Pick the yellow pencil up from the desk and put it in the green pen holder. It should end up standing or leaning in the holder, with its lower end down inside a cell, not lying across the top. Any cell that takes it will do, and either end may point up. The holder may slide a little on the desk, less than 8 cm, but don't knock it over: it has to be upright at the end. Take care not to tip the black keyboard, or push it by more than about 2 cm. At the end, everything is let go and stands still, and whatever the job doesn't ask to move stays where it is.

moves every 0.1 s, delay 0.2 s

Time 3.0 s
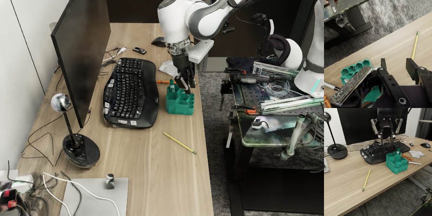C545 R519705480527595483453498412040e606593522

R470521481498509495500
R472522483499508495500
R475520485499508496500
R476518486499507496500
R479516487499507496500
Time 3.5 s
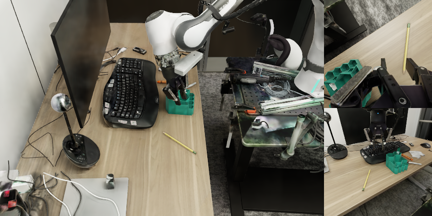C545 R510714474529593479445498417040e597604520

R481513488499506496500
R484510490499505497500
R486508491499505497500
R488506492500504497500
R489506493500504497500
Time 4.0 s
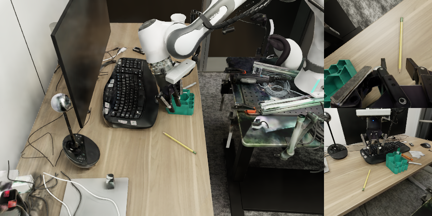C545 R505721471530592476440499420040e591612518

R490506493500504498500
R490506493500504498500
R492504494500503498500
R493501495500503498500
R495499496500502498500
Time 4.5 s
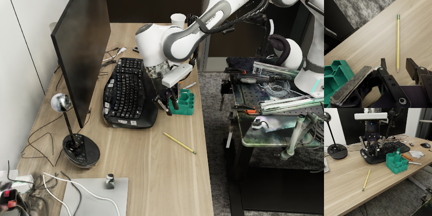C545 R503724469531592475438499421040e589616518

R496498497
R496497497
R496497497
R497498497
R498500498
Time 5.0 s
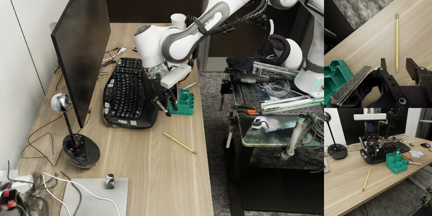C545 R502724469531592475438500422040e588618517

hold
hold
hold
hold
hold
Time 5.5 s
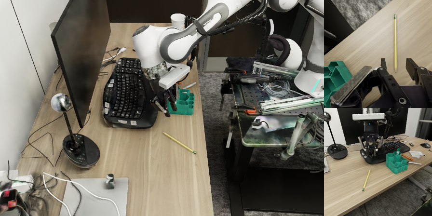C545 R501724468532591475437501423040e588620516

hold
R501503498
R502508495
R504521489
R505534484500501500500
R503531485
R501536485
R499538486500502503500
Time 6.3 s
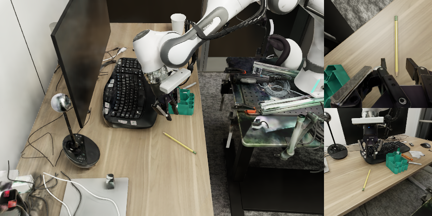C545 R503729466533591475437502423040e587622515

R498538486499502503500
R498530489499501503500
R497527492
R496523494
R494520495
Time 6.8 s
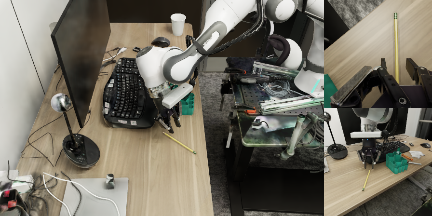C545 R505742462533591475436502423040e585628513

R494518495
R494516495
R494515495
R494511496
R494510496
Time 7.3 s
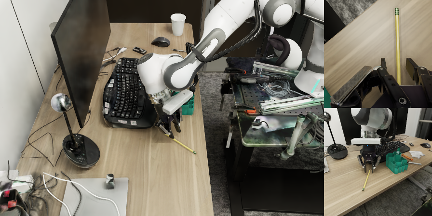C545 R506748461533591475436502423040e584632512

R494510497
R494511497
R494511497
R494508498
R494506498
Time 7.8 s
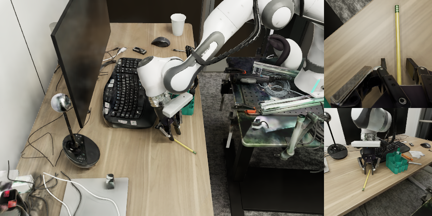C545 R506751460533591474436502424040e584634511

R494504498
R494503498
R495503498
R496503498
R498502499
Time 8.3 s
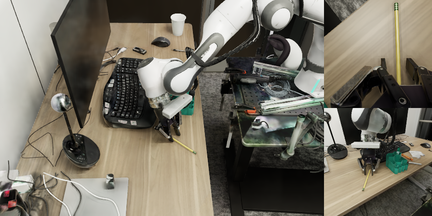C545 R505752460532591474435501424040e584635511

hold
hold
hold
hold
hold
